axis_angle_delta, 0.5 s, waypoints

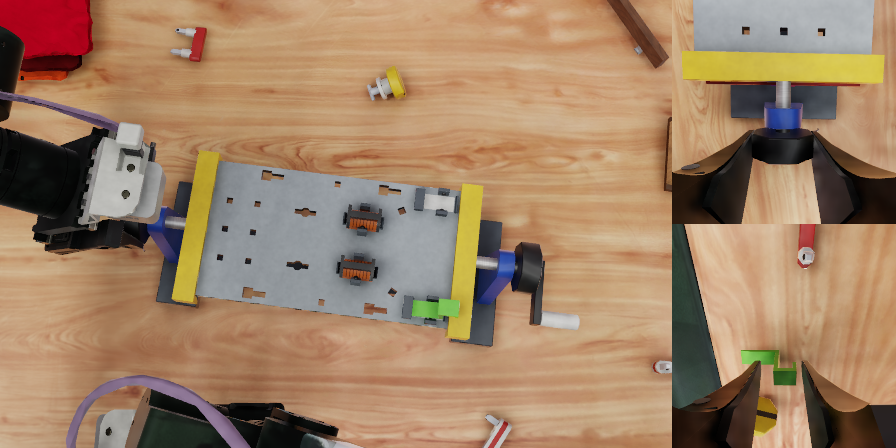R 106 90 29, -1 39 -92, 100 -1 -2, 33. L 315 184 109, -8 -70 -71, -99 12 -1, 44. Camera 148 -1 755, 24 0 -97, 0 -100 0

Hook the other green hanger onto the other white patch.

right position: 0.1 0.0 0.0; rotation: 0.02 0.06 -1.00 0.2; gripper: 0.0
left position: 0.0 0.0 0.0; rotation: -0.09 0.91 0.41 0.1; gripper: 0.0
